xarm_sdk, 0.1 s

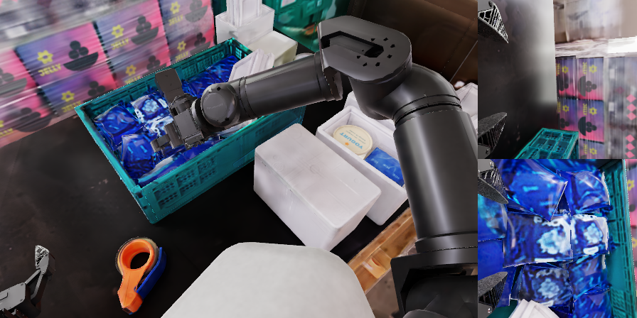R 650 -210 166, 59 -7 -80, -13 -99 -1, 92. L 592 237 154, 95 -13 -27, -14 -99 -1, 92. Camera 105 -3 804, 48 -37 -79, -61 -79 0
right.set_servo_cartesian([649.7, -209.5, 165.7, -179.6, -36.6, -7.8])
right.set_gripper_position(850)
left.set_servo_cartesian([591.8, 237.1, 153.9, -178.3, -74.4, -9.4])
left.set_gripper_position(850)

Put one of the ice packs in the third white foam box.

right.set_servo_cartesian([648.8, -209.4, 161.7, -179.8, -36.0, -8.4])
